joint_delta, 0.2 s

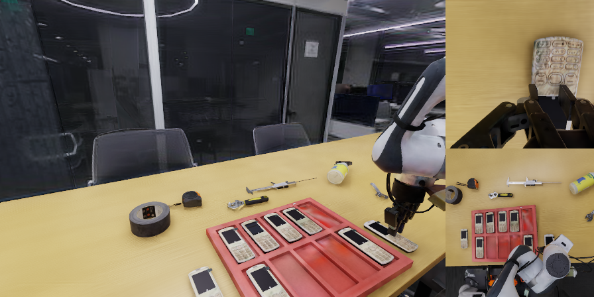R joints -18 11 -17 -152 13 165 -48, 340 -252 30, 1 0 -100, -1 100 0, 27. Camera 67 458 473, 86 -40 -31, -42 -91 0

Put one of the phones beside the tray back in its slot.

R514512503507498495530541
